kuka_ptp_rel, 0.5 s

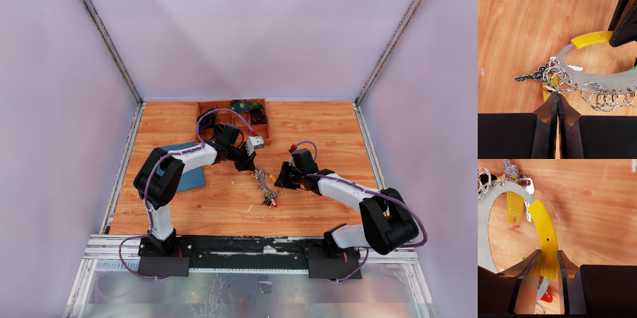R joints 26 78 34 -8 -10 32, 249 -127 43, 45 43 -78, 7 -89 -44, 18. L joints -34 107 67 -9 38 21, 307 -21 74, 7 -80 -60, -94 -25 22, 2. Camera -167 19 944, 51 2 -86, 1 -100 -1

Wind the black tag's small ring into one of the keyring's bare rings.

R: PTP_REL {A1 -0.03, A2 0.00, A3 0.19, A4 -0.14, A5 0.00, A6 -0.02}
R: GRIP(0.0)
L: PTP_REL {A1 0.35, A2 0.28, A3 0.47, A4 -0.63, A5 0.24, A6 0.57}
L: GRIP(0.0)
